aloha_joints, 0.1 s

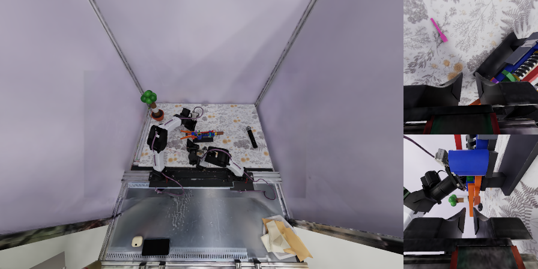R joints 75 130 54 76 73 91, 269 104 97, 100 3 1, 1 2 -100, 22. L joints -23 115 86 -32 17 10, 408 84 64, 31 -46 -83, -65 -74 17, 34. Camera -175 -4 972, 50 0 -87, 1 -100 0
[-0.408, 2.014, 1.505, -0.559, 0.305, 0.183, 0.38, 1.302, 2.277, 0.951, 1.324, 1.275, 1.585, 0.25]

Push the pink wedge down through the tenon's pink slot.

[-0.414, 2.046, 1.584, -0.468, 0.192, 0.108, 0.42, 1.302, 2.278, 0.951, 1.324, 1.275, 1.585, 0.23]
